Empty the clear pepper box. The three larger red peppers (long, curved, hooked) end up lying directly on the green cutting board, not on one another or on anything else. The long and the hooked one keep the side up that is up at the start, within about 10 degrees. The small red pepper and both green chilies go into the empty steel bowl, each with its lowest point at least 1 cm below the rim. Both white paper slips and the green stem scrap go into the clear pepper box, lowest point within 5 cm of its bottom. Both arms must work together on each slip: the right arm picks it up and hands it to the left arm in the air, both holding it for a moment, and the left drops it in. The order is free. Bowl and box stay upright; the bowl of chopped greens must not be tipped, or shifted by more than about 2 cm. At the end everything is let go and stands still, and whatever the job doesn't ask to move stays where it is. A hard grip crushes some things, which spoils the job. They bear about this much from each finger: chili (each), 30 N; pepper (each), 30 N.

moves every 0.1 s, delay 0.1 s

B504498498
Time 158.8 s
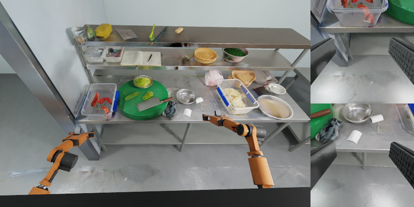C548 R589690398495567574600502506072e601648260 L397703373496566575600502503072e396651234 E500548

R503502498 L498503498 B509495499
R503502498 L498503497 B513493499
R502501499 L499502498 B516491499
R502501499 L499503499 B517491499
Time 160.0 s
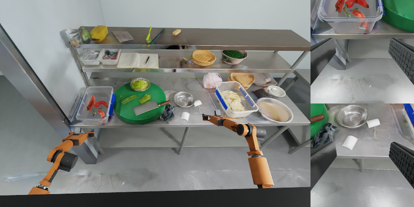C549 R590692397494567574600502507072e603651259 L398705370496566575600502504072e398653231 E500548

B518490499
B518490499
B517491499
B517491499
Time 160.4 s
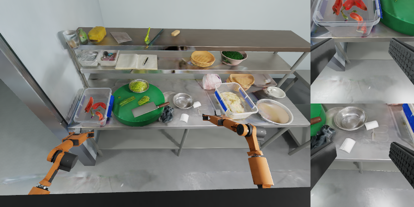C548 R588690394495567574600502506072e600649256 L396703369496566575600502503072e395652229 E500548

B517491499
B518490499
B518490499
B518490499
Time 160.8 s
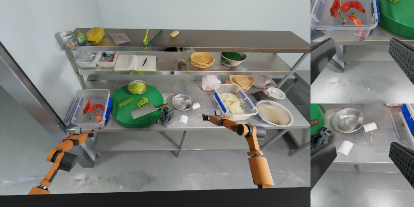C549 R592691399495567574600502505072e603649261 L399703375497566575600502503072e398652236 E500548

B518490499
B518490499
B518490499
B518490499
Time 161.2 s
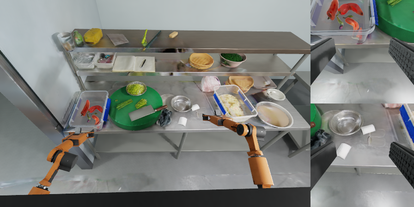C548 R590690398495567574600502506072e602648260 L398703373497566575600502503072e397651234 E500548

B518490499
B518490499
B518490499
B518490499
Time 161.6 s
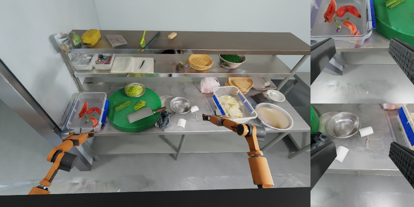C547 R590687399495567574600502505072e602646261 L398700375497566575600502503072e396648236 E500548

B518490499
B518490499
B517491499
B517491499
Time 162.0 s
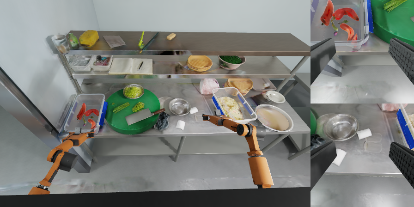C549 R596692395495567574600502505072e608651257 L404705371497566575600502503072e402653232 E500548

B517491499
B518490499
B518490499
B518490499
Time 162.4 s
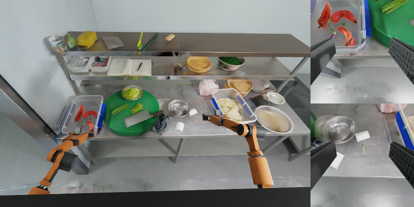C548 R589689393495567574600502505072e600648255 L396702369497566575600502503072e395651229 E500548

B518490499
B518490499
B518490499
B518490499
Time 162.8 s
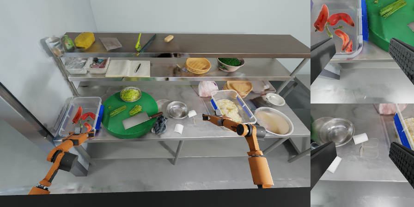C548 R591689396495567574600502505072e603647258 L398702372497566575600502503072e397650233 E500548

B518490499
B518490499
B518490499
B518490499
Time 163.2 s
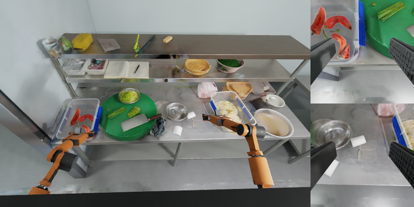C548 R593691398494567574600502506072e606649260 L401704372496566575600502504072e400652233 E500548

B518490499
B518490499
B518490499
B518491499
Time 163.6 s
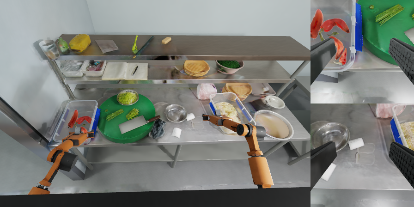C548 R593692397494567574600502506072e606651259 L401705371496566575600502504072e400654232 E500548

B517491499
B517491499
B517490499
B518490499
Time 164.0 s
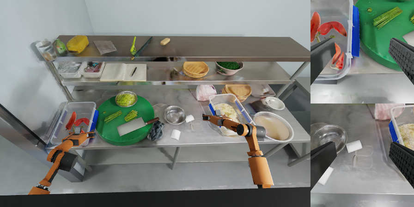C548 R590691396495567574600502505072e601649258 L397704372497566575600502503072e395652233 E500548

B518490499
B518490499
B518490499
B518490499
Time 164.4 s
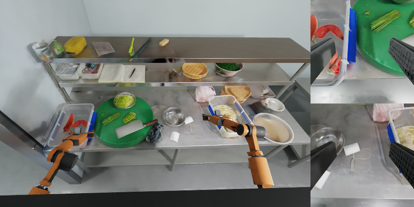C548 R592690396495567574600502506072e604648258 L399702371496566575600502503072e398651232 E500548

B518490499
B518490499
B518490499
B518490499
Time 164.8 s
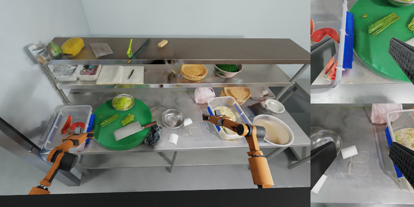C548 R592692395495567574600502505072e603650257 L399705371497566575600502503072e397653232 E500548

B518490499
B518490499
B518491499
B518491499
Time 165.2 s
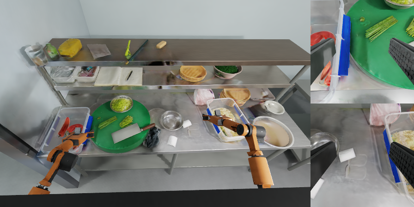C548 R596691397495567574600502505072e607649259 L403704375497566575600502502072e401652236 E500548

B517491499
B517490499
B517490499
B518490499
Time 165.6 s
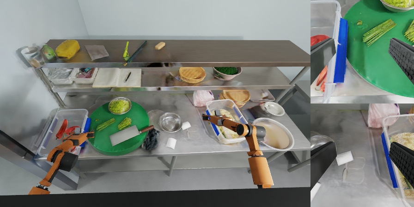C547 R590687395495567574600502506072e602646258 L397700371497566575600502503072e396649232 E500548

B518490499
B518490499
B518490499
B518490499
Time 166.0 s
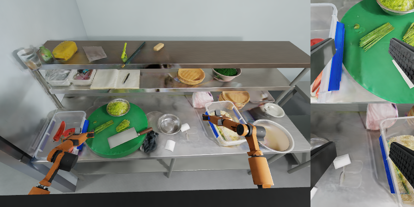C548 R588689396495567574600502505072e599647258 L395702372497566575600502503072e394650233 E500548

B518490499
B518490499
B518490499
B518490499
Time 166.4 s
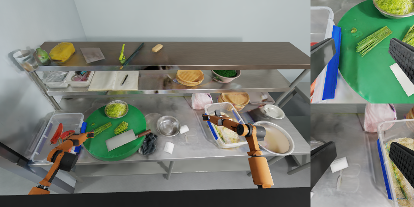C548 R591690393496567574600502504072e601649254 L398703371498566575600502501072e395652232 E500548

B518491499
B518491499
B518491499
B518490499
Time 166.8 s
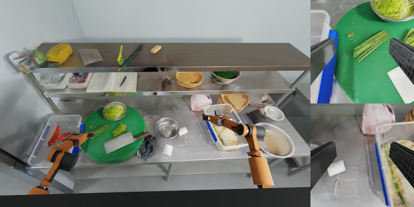C548 R592689399495567574600502506072e604648261 L399702374497566575600502503072e398651235 E500548

B518490499
B518490499
B518490499
B517490499
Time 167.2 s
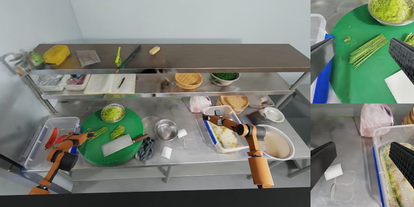C549 R591693400495567574600502505072e603651262 L398705376497566575600502503072e397654237 E500548

B517490499
B517490499
B518490499
B518490499
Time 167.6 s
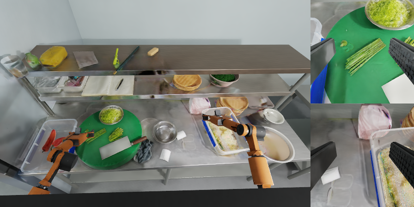C548 R594685397495567574600502506072e606643259 L401698372496566575600502503072e401646233 E500548

B518490499
B518490499
B518490499
B518491499
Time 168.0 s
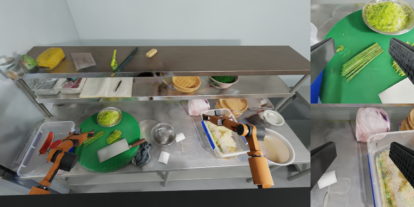C548 R591689397495567574600502505072e602648259 L398702373497566575600502503072e397651234 E500548

B518491499
B518491499
B518490499
B518490499
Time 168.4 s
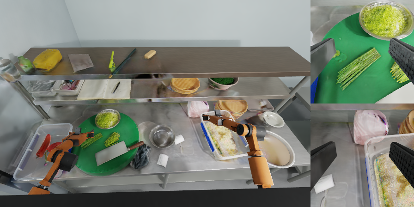C549 R592693394495567574600502505072e603652256 L399706371497566575600502502072e397655232 E500548

B518490499
B518490499
B513492499
B509495499
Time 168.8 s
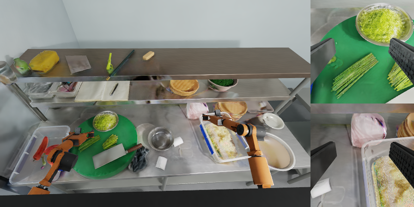C548 R590690396495567574600502505072e601648258 L398703372497566575600502503072e396651233 E500548

B505497500
hold
hold
hold
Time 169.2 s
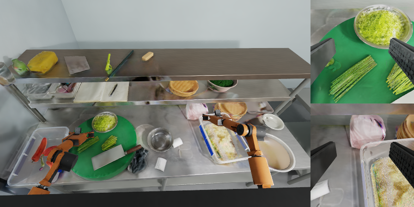C549 R593692395494567574600502506072e606651257 L400705368496566575600502504072e401654230 E500548

hold
R495497490498498499500 L489496497498492497500
R490494480496496499500 L477491495495484494500
R486491470494493498500 L468485494493477492500
R483489463492492498500 L461481493492472491500
R482487459491492498500 L460480493492471490500
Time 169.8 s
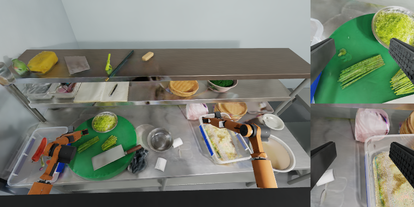C549 R589689385491572569599500513072e607651254 L389702365484573566595494530072e408654235 E500548

R481487458491491497500 L459480492492470489500
R480487458491490497500 L458479493491470489500e504490549
R480486458491491498500 L459479493491470490500e493487553
R480486457491491498500 L457478493491470490500
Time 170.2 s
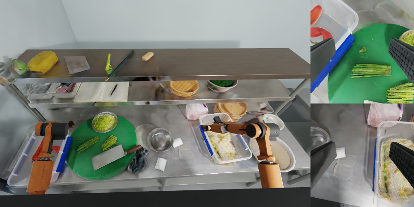C549 R581684367485581557596499527072e610651253 L372694360471584545570486570072e415650254 E500548

R480487457492491497500 L458478493492470490500
R482487460492491497500 L458478493492470490500
R482487462492491498500 L458478493491470490500
R484489467493493498500 L461479494492473490500
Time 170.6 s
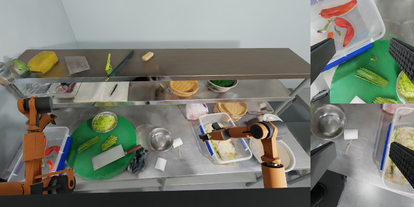C549 R574678349482588544592499539072e610651254 L354686356471594520530489595072e409640276 E500548

R486490471494494498500 L465480495493475491500e470466541
R488492477495495499500 L471484496495479493500
R491494481496496499500 L475487496496484495500
R493495487497497499500 L484492497497489496500
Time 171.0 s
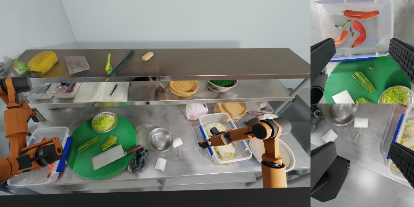C549 R569675337482592535588500547072e609650257 L340678353478598502495496600072e398628292 E500548

R495497491 L489494499498493497500
R498498496 L494496500499496498500
L498498500
hold
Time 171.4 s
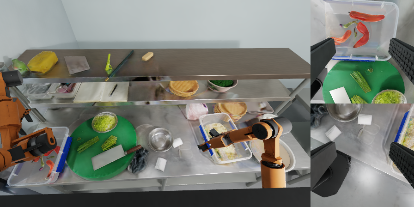C549 R568673334482593533587500549072e608651258 L336676352482598498485499599072e393623296 E500548

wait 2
R500507500e501507500 L500507500e500507500
R500514500e501514500 L500514500e500514500
R500518500e500518500 L500518500e500518500
R500518500e500518500 L500518500e500518500
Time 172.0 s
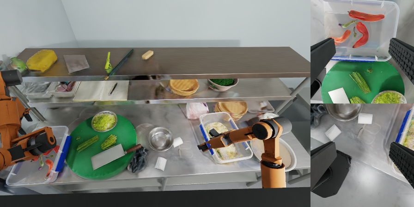C549 R565676331482593533588500547072e604654255 L333679355482598499487499599072e390625298 E500548

R500518500e500518500 L500519500e500518500
R500518500e500518500 L500518500e500518500
R500518500e500518500 L500518500e500518500
R500518500e500518500 L500518500e500518500
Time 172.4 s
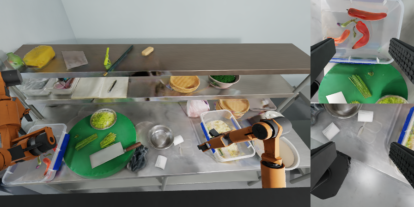C549 R562672338481593533587500550072e604649262 L330675354482598498484499599072e388621299 E500548

R500518500e500518500 L500518500e500518500
R500518500e500518500 L500518500e500518500
R500518500e500518500 L500518500e500518500
R500518500e500518500 L500518500e500518500
